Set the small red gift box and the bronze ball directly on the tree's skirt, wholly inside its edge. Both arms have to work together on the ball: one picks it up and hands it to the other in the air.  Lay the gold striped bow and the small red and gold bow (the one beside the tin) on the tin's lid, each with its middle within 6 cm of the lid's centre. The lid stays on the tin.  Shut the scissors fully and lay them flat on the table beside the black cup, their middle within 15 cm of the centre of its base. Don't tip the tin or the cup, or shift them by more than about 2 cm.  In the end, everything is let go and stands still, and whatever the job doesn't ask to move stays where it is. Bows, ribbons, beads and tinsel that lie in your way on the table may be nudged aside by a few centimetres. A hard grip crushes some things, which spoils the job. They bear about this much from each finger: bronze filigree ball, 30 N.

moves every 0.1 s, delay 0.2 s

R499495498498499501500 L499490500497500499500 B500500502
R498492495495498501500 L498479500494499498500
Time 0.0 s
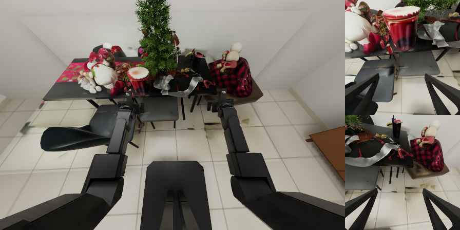C560 R570630352510553584599484498099e576608234 L433633351490555583599515502099e427607234

R498479494495497501500 L496456503492500497491
R500471493493497502500 L492440507491499497491
R502463493493497502500 L487428510493498498488
R502456495493497502500 L491430508491499496493
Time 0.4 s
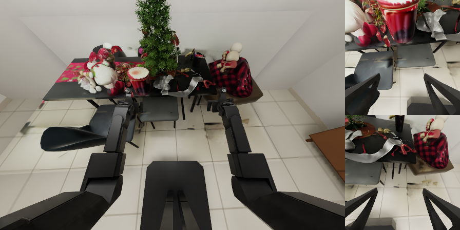C560 R568628349506563578599488503099e577608235 L433628347491570571599512500093e426606237

R502453496493496502500 L491434506490499497489
R502453497494496502500 L490435507490499497493
R503456495493496501500 L490436506489499496489
R502458494493496501500 L488438505488500500493e362351558
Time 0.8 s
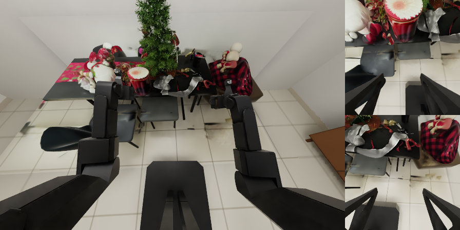C560 R567617344499574567599493509099e580606238 L430609347494583555600508499080e422602249

R503462496495497501500 L475444496483500508490e392342550
R502466497495498501500 L479446493481499505494e437357540
R503475498496499501500e553470518 L483455496488499505494e471400524
R505481499498496496500 L487467503495500504500
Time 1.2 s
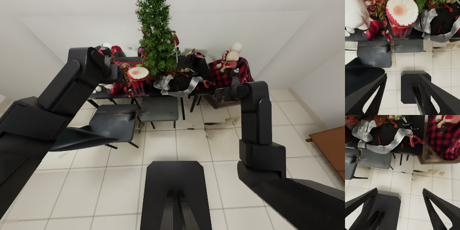C560 R565602340491583555599501515099e586602246 L429585348503594535600497500064e385561270

R501491499499497497500 L500494498495501500500
R497496501501498498500 L501500502
R498499501 L501498503
R497499501 L501497503
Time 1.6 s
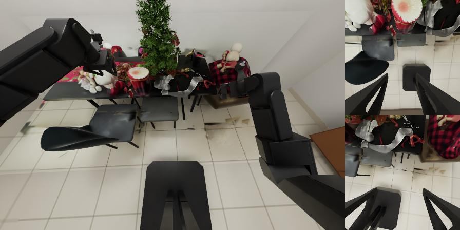C560 R567596339491585552599501517099e601593251 L425575347500597526600500500060e378537275

R498500500 L501497503
R497500500 L501497503
R498499500 L501498503
hold
hold
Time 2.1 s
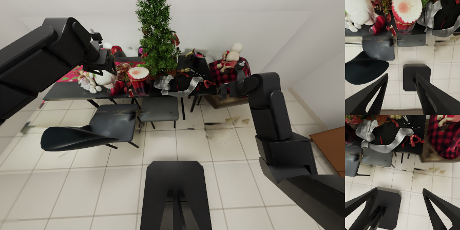C560 R567596339490585552599501517099e601593251 L425574347500596526600500500060e378536275

hold
hold
hold
hold
hold
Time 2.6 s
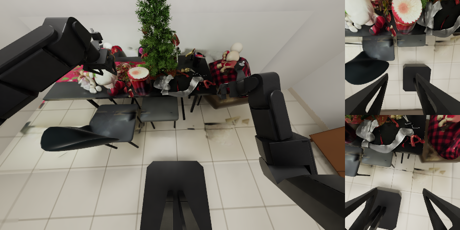C560 R567596339490585552598501517099e601593251 L425574348500596527600500500060e378536276

B505501500
B510501501
B515502501
B519502501
B520503500
B520503500
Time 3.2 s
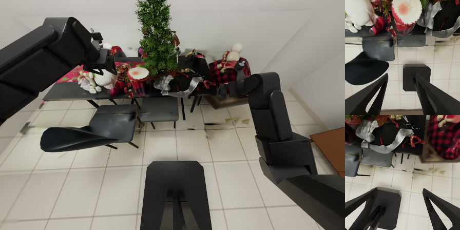C559 R572592339490585552598500517099e606589251 L430570347500596527600500500060e383532275

B520503501
B520503501
B520502501
B520502501
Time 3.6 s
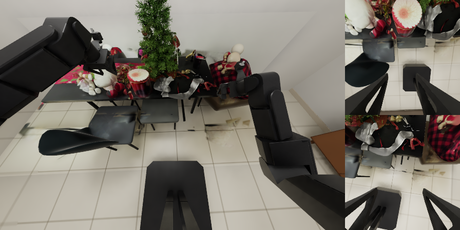C561 R570596335491585552599500517099e603593246 L428574344500596527600500500060e381536272

B520502501
B520503501
B520503501
B520503501
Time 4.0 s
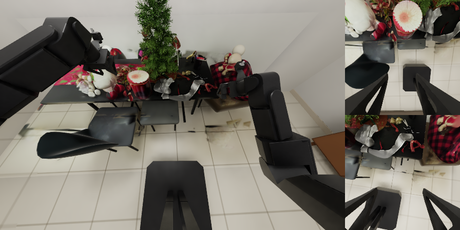C560 R569600337490585552598500517099e603597249 L427578346500596527600500500060e380540274

B520503501
B520503501
B520503502
B520503502
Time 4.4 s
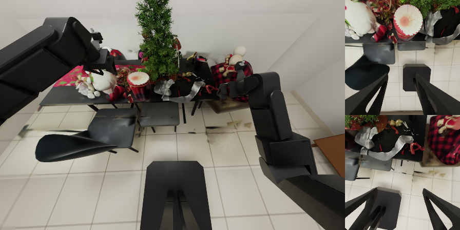C561 R573593336491585552599500516099e606590248 L431571347500596527600500499060e384533275

B520502501
B520502501
B520502501
B520503501
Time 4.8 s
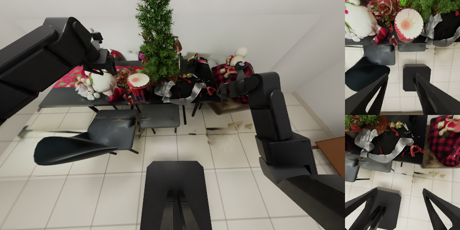C561 R567593336490585552598500518099e602591248 L426571345500596527600500500060e379533273

B520503501
B520503501
B520503501
B520503501
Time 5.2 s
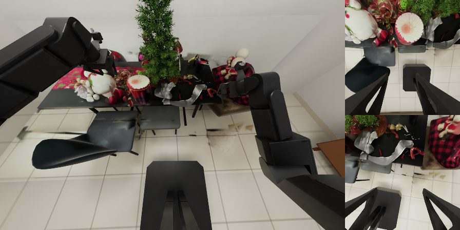C561 R571595337490585552598500518099e605593249 L430573345500596527600500500060e383535273

B520503501
B520503501
B520503501
B520502502
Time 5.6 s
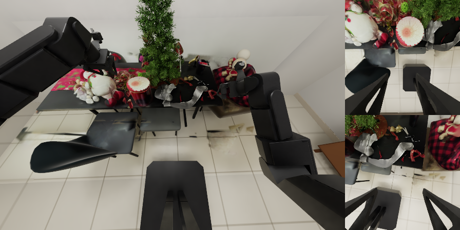C560 R570594336491585552599500517099e604591248 L429572345500596527600500500060e382534273

B520502501
B520502501
B520503501
B520503501
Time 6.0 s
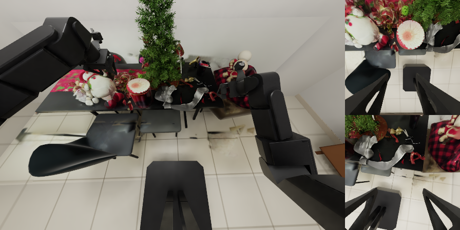C560 R573595340490585552598500518099e607592252 L431573347499596527600500501060e385535275

B520503501
B520503501
B520503501
B520503501
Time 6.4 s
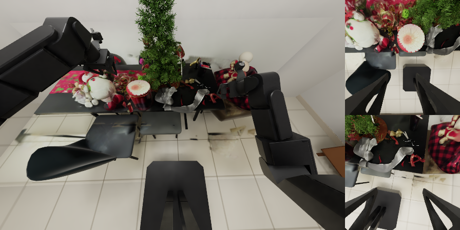C560 R570596333491585552599500516099e603593245 L429574344500596527600500499060e381536272

B520503502
B520502502
B520502501
B520502501
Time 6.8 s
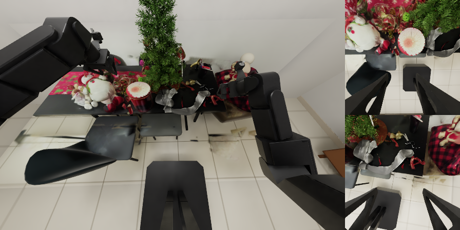C561 R570595338491585552599500517099e604592250 L429573347500596527600500500060e382535276

B520503501
B520503501
B520503501
B520503501
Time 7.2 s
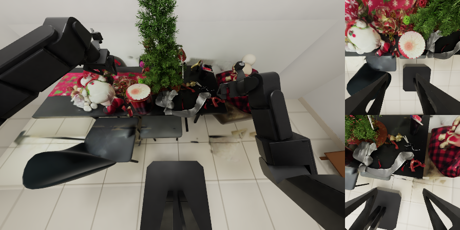C560 R569594338490585552598500518099e603592250 L427572346499596527600500501060e381534273

B520503501
B520503501
B520503501
B520502501
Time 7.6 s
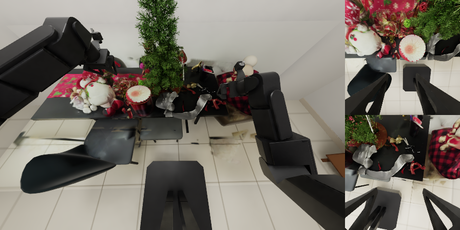C560 R569595336490585552598500517099e603592248 L428573345500596527600500500060e381535273

B520502502
B520502502
B520503501
B520503501
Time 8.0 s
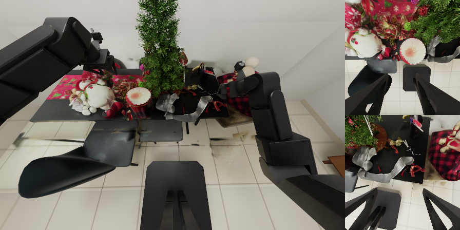C561 R569594338490585552598500519099e604592251 L427572345499596527600500501060e381535273

B520503501
B520503501
B520503501
B520503501
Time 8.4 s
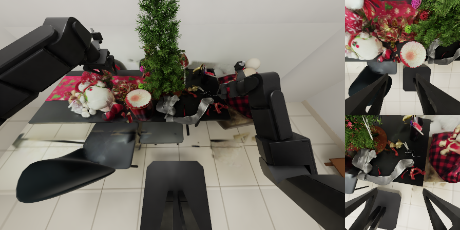C561 R570596339490585552598500518099e605594251 L429574347500596527600500501060e382536275

B520503501
B520502501
B520502501
B520502501
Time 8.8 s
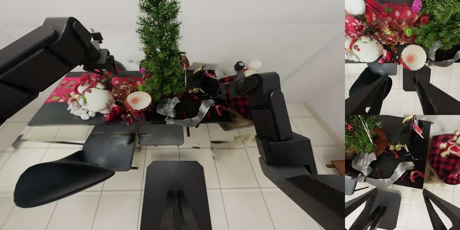C561 R569594339490585552598500518099e604592251 L428572346499596527600500501060e382535273

B520503501
B520503501
B520503501
B520503502
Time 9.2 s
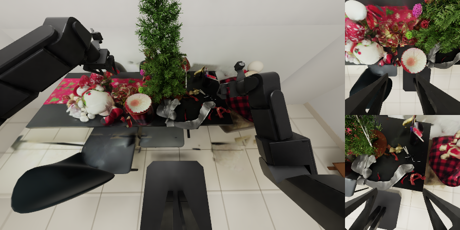C561 R570595341490585552598500518099e604593253 L428573350500596527600500500060e381535278

B520503501
B520503501
B520503501
B520502501
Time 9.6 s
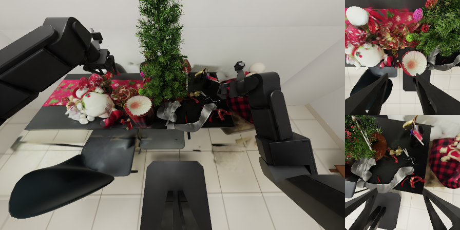C560 R569596344490585552598500518099e603593256 L427574352500596527600500500060e381536280

B520502501
B520502501
B520503501
B520503501
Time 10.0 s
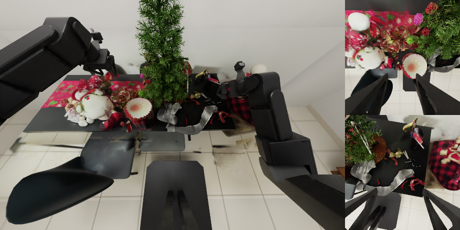C561 R568597338490585552598500518099e603594250 L427575346500596527600500500060e380537274

B520503501
B520503502
B520503502
B520503501
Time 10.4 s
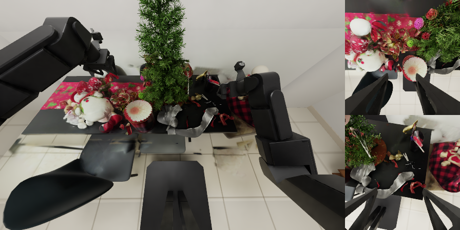C561 R565594339490585552598500518099e600592251 L424572346499596527600500501060e378534274

B520503501
B520502501
B520502501
B520502501
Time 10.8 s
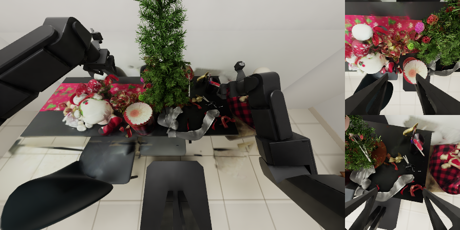C561 R570597340489585552598500519099e606594253 L428575346499596527600500502060e383537273

B520503501
B520503501
B520503501
B520503501
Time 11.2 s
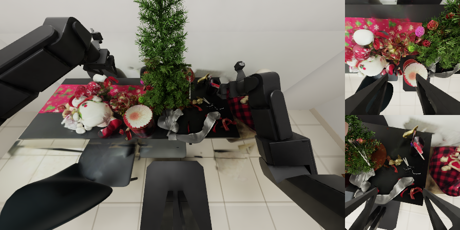C560 R571597336490585552598500518099e606595248 L430575343499596527600500501060e383537271

B520503501
B520503501
B520502501
B520502502
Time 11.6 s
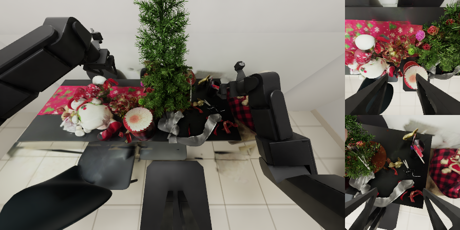C561 R571596336491585552599500517099e604593248 L429574345500596527600500500060e382536273

B520502502
B520503501
B515502501
B510502501
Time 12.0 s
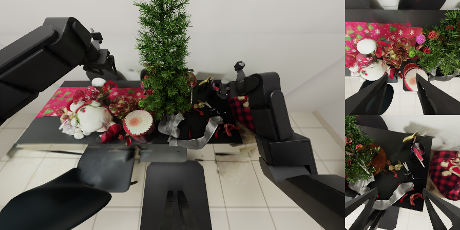C561 R568599338490585552598500519099e603596250 L427577345499596527600500501060e381539272

B506501500
hold
hold
R500507500e500507501 L500507500e500507499
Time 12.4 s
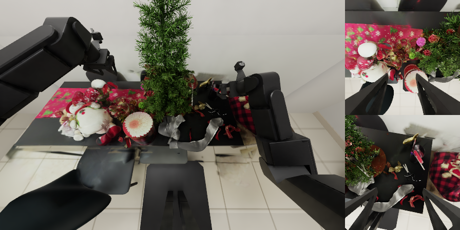C561 R569595337490585552598500518099e604593249 L428573345499596527600500501060e382536272

R500515500e500514501 L500514499e500514499
R500521498e501520501 L500521498e500521499
R500527495497500499500e501527502 L499526496e500527500
R499532499e500534501 L500531500e500533500
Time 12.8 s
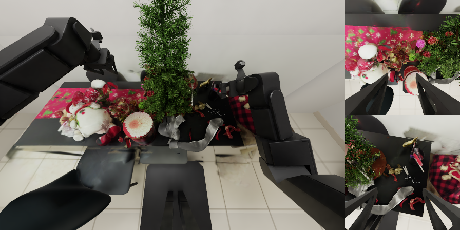C561 R569595339490583555598500518099e604593249 L428573346499596529600500501060e382536272

R500539499e501540501 L501538500e500538500
R499541498e501544502 L502544498e500542501
R499546496e501547502 L503544498e500542502
R500548495497501501500e502550502 L502542499e499542502
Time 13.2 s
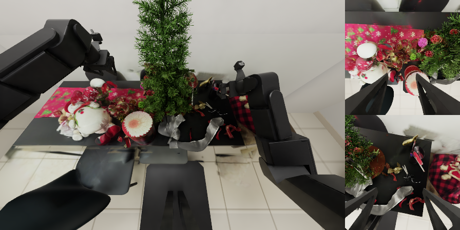C560 R566596340491584554598499519099e600594250 L424576347499596528600501501060e378538274

R501546495497501501500e504552505 L501542500e498542503
R500544496e505554507 L502543499e498542503
R501545496e507557509 L502543499e497542504
R501539496e508553510 L502535499e496536505
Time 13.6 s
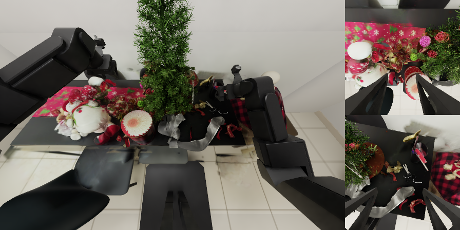C560 R566600338491584554598499519099e599595247 L424580345499596528600501501060e379542271

R501533496e509550512 L501529499e496530505
R501528497e510547513 L501525500e495527505
R500525498e510545513 L501525499e495526505
R501524498e510543512 L501522500e495524505
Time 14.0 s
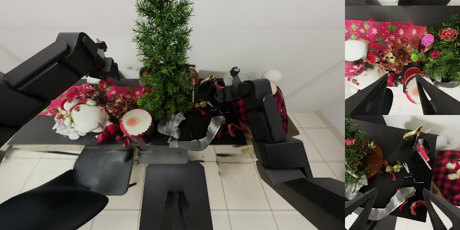C560 R566601338491584553598499518099e598594246 L425580346499596527600501500060e379542273

R501524498e509542512 L501522499e495523505
R500522499e509540512 L501523499e496523504
R500520500e508538512 L500523499e496523503
R499519501e508536512 L498523499e496523502
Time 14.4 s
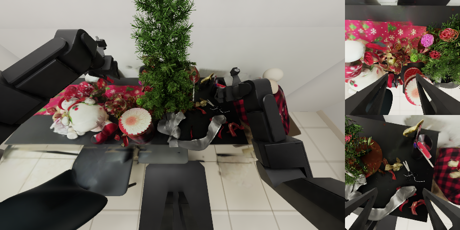C561 R570604336491585551598499518099e602596245 L429581346500596527600500500060e383543272

R500517501e508535511 L498523498e496522501
R500518501e508533510 L497523498e496522501
R501518501e508531509 L498522498e496522501
R501519501e508530508 L499522498e497522501
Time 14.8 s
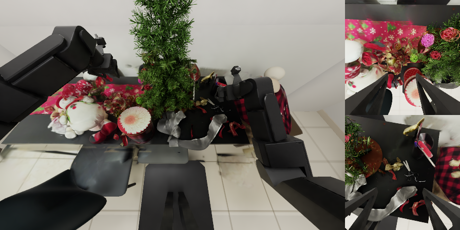C560 R570596335491585551598500517099e603590245 L430573345500596527600500501060e384536271

R501518501e507529507 L500522498e497521501
R500519500e506528506 L500522498e497521500
R500519500e506526505 L499522498e497522500
R500519500e505525504 L499523498e498522499
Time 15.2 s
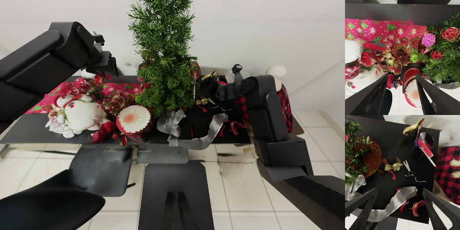C560 R570598339491585551598500517099e603594250 L430575348500596527600500501060e383538275

R501519500e504524503 L499522498e498521499
R501518500e504522502 L499522498e498521499
R501517500e503520501 L499521498e498520498
R501516500e502518500 L499520497e498519498
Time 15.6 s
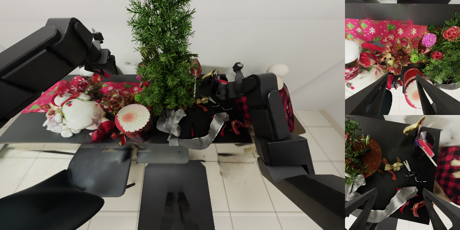C560 R569596337490585551598500518099e604593249 L429573345499596527600500501060e383535272

R500513500e502515500 L499517497e498516498
R501511500e502512500 L499514497e498513498
R500508500e502509500 L499511497e498510498
R500505499e502506500 L499507497
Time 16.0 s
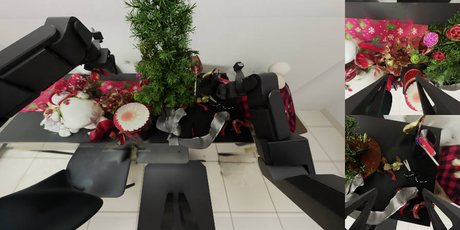C560 R567596336491585552598500517099e601593248 L426573345500596528600500500060e380536273

R500503499e502505501 L500504498
R500503498 L500504498
R500503498 L500504498
R500503498e502505501 L500503498
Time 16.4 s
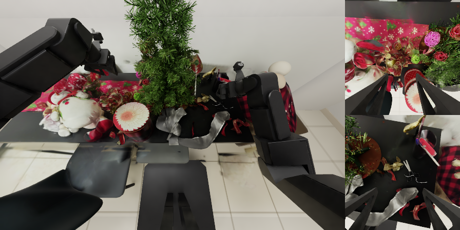C560 R567595336491585552598500518099e601593248 L426573345500596527600500501060e380536273

R500502499
R501502499e503505501
R501502499
R501503500
